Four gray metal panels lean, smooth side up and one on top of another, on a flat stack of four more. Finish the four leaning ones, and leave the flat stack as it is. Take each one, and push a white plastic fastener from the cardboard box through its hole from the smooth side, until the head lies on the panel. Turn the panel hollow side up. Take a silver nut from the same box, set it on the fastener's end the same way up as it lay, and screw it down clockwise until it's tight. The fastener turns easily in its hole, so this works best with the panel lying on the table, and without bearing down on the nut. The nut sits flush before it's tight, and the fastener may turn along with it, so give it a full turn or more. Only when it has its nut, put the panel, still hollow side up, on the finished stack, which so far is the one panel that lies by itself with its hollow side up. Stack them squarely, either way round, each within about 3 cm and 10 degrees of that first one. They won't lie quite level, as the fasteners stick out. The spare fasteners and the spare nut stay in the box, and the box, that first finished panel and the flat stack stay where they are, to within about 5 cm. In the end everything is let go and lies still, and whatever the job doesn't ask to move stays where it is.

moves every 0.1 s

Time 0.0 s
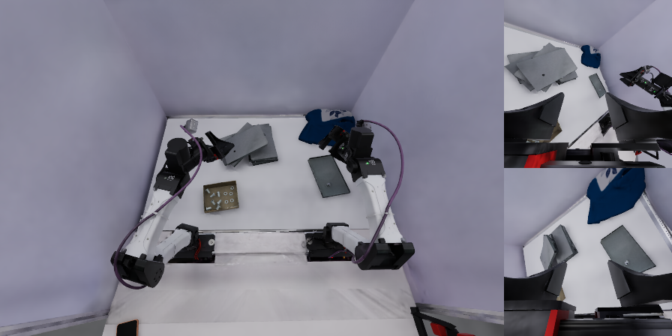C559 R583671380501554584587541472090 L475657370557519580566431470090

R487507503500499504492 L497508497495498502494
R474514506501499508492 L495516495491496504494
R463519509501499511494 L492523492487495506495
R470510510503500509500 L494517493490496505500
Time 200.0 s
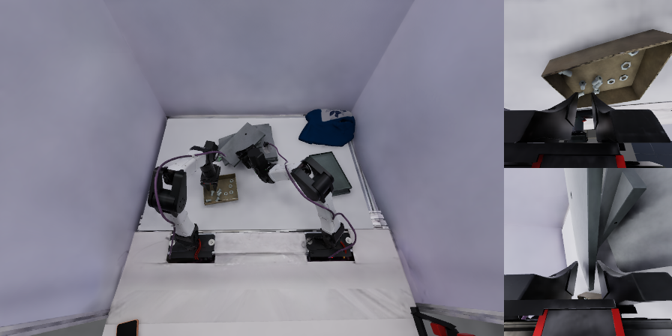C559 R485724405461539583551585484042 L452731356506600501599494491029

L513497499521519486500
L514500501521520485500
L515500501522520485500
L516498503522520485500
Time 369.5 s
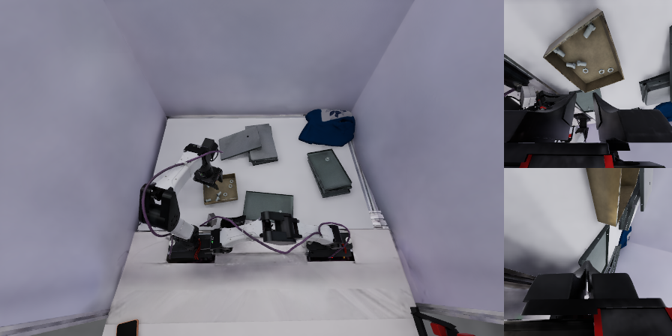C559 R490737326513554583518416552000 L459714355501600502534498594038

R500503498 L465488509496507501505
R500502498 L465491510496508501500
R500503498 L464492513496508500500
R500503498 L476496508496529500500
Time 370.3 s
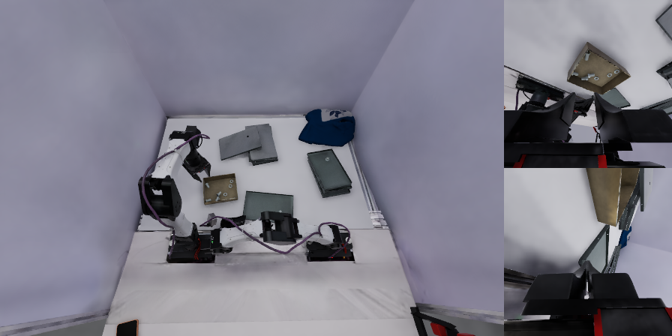C559 R490737326513554583518416552000 L445709361500600500578500563042

R500502498 L502504497498582500500
R500502498 L501504498498583500500
R500502498 L501504500498583500500
R500503498 L501504501498583500500
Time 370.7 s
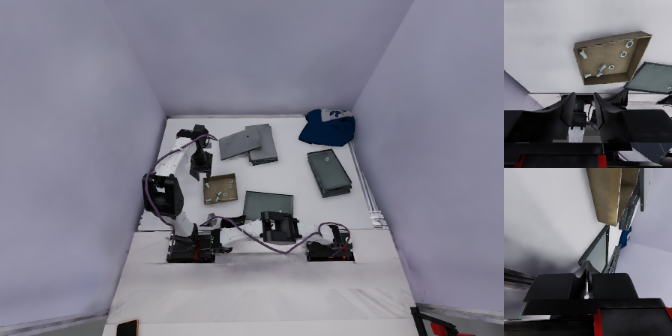C559 R490737326513554583518416552000 L445709360500600500600500494042

R500502498 L501504502498583500500
R500502498 L501504503498583500500
R500503498 L501504502498583500500
R500502498 L501504501498583500500
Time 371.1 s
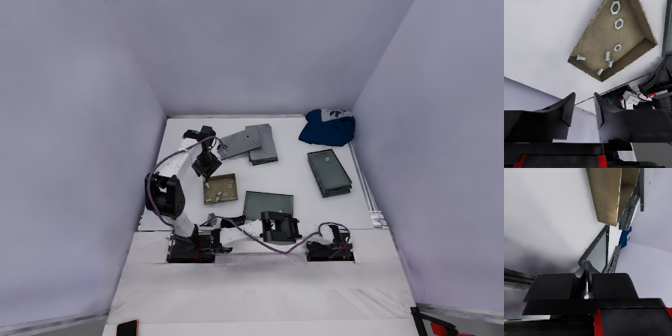C559 R490737326513554583518416552000 L444709361499600499570500429042

R500502498 L501505499498583500500
R500503498 L515506505499562500500
R500503498 L530509512499541499500
R500503498 L542513518499523499500
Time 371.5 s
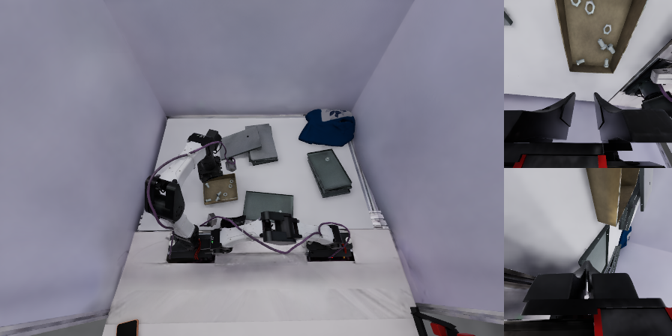C559 R490737326513554583518416552000 L447709361498600499523499403042

R500503498 L537513518499513499500
R500503498 L538518517499507499508
R500503498 L539521514500504498508
R500503498 L540525510501502498511
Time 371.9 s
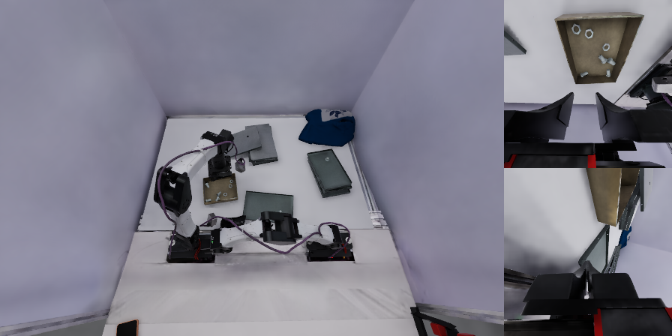C559 R490737326513554583518417552000 L457713365497600497515498401050

R500502498 L539530505501501498506
R500502498 L523528497501500498509
R500503498 L510526490500500498506
R500503498 L500525485499500499505
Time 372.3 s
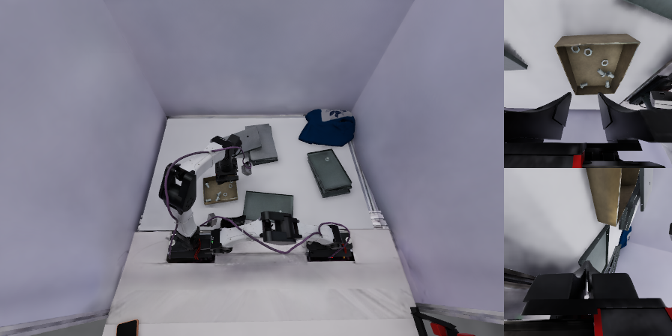C559 R490737326513554583518417552000 L462720364496600497514497401059

R500502498 L499518486
R500502498 L501510491502501497500
R500502498 L503507494503501497500
R500503498 L503507494502501497500
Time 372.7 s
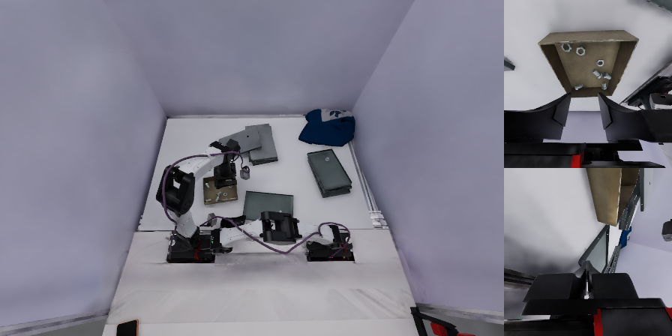C559 R490737326513554583518417552000 L460723361496600497515498401059

R500503498 L502509493501501497500
R500502498 L501509492
R500502498 L501509492
R500503498 L502507494501501498500
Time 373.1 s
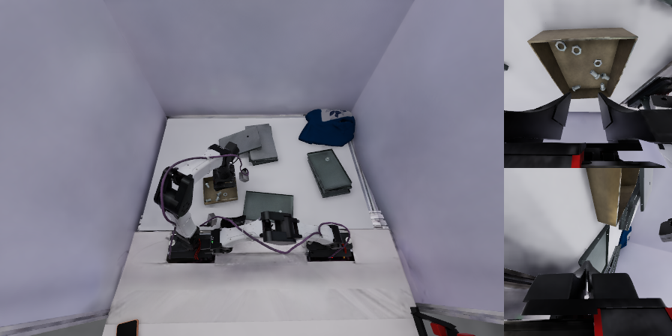C559 R490737326513554583518417552000 L459724359497600497515498401059

R500503498 L504506496
R500503498 L504504498
R500502498 L504504498
R500502498 L504504498
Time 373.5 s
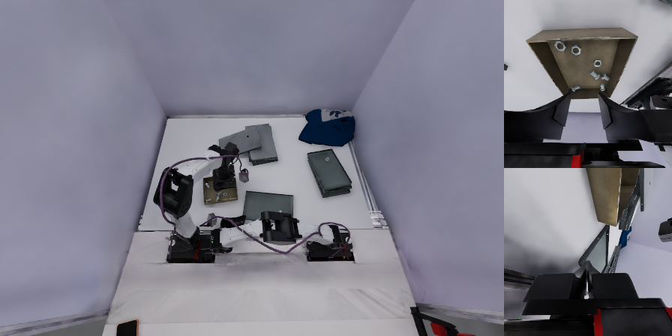C559 R490737326513554583518417552000 L459725359497600498515498401059

R500502498 L504504498
R500503498 L504503498
R500503498 L504502498
R500502498 L504501499
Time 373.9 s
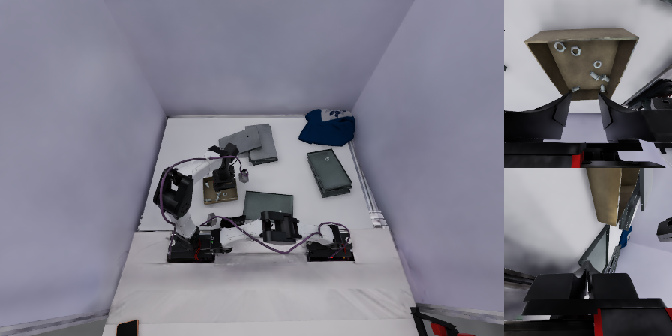C559 R490737326513554583518417552000 L459726358497600498515499401059

R500502498 L504501498
R500502498 L503501499
R500502498 L502500498
R500503498
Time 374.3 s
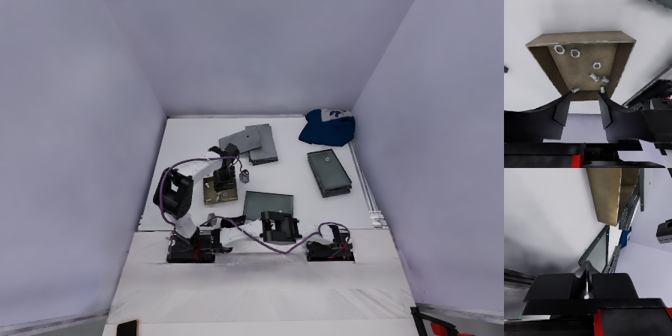C559 R490737326513554583518417552000 L460726358498600499514499401059

R500503498
R500502498
R500502498
R500502498 L500493499
R500503498 L501487499
R500502498 L501487500500480500500
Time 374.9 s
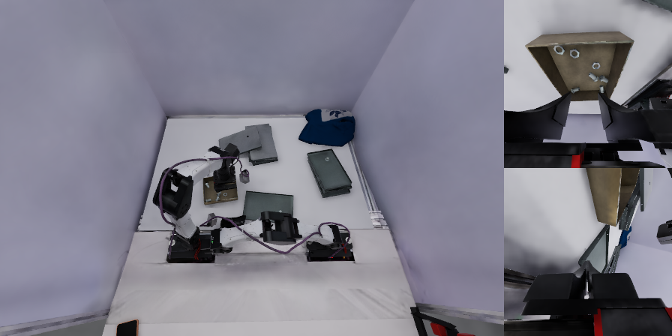C559 R490737326513554583518417552000 L460725358498600498515499401059

R500502498 L502488501500461500500
R500502498 L502491503501443500500
R500503498 L499496502500434500500
R500503498 L497501501498429500500
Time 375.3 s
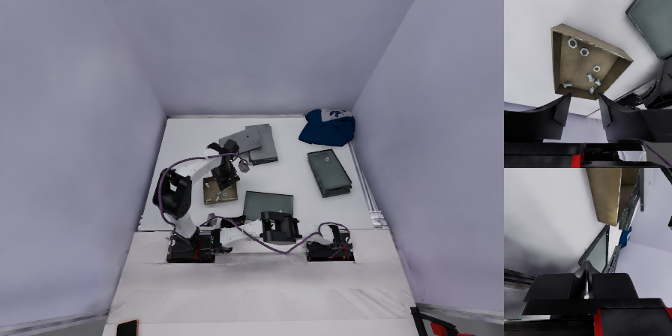C559 R490737326513554583518417552000 L462722358500600501557501418059

R500503498 L496503501497426501500
R500502498 L499502502497426501500
R500502498 L501501503498425501500
R500502498 L501501504498425501500
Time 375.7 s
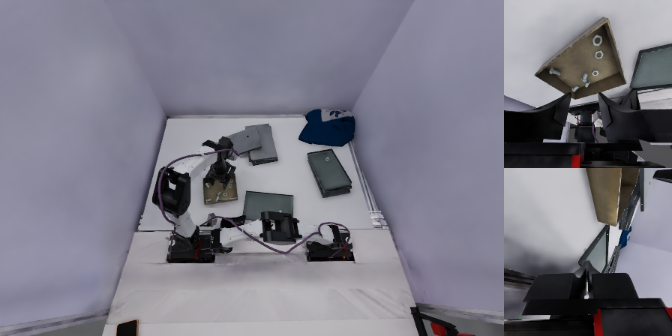C559 R490737326513554583518417552000 L461722357500600500596500472059

R500502498 L500501504498425501500
R500502498 L499501504498425501500
R500503498 L498501503498425501500
R500503498 L498504501498445501500
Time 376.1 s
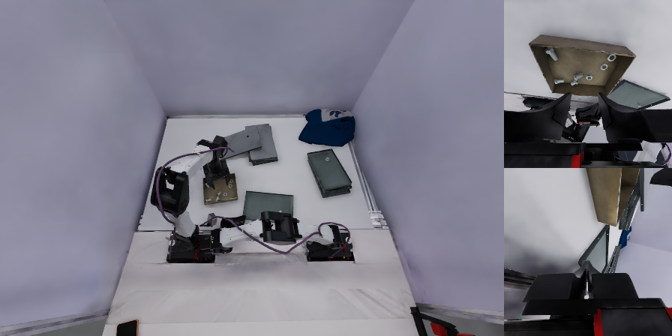C559 R490737326513554583518417552000 L462723358500600499592500539059

R500502498 L498506501499464501500
R500502498 L499508502500481501500
R500502498 L498510502499490501500
R500503498 L498510504501494501500
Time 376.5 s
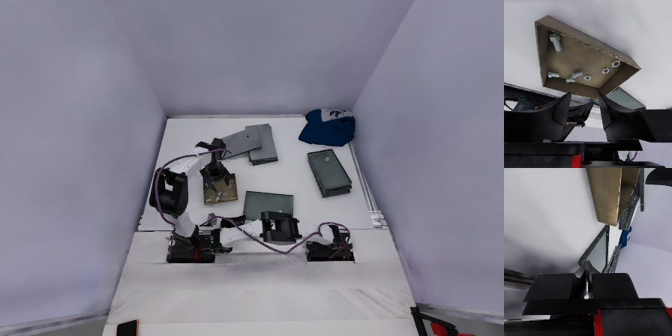C559 R490737326513554583518417552000 L463724356500600497582501557059

R500502498 L497507505501496501500
R500502498 L496506505501497501500
R500503498 L495504505
R500503498 L495504505
